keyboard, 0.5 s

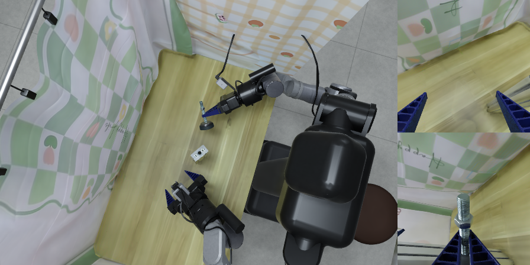R 22 1204 234, -91 25 -33, 8 88 46, 11. L -78 1114 -26, -56 61 57, 72 0 70, 94. Camera 1423, 0 99 13, 100 0 0

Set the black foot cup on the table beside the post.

R> a4 f55 s6 i37 e1 j10 x11 L> d49 f70 w20 i11 e3 j11
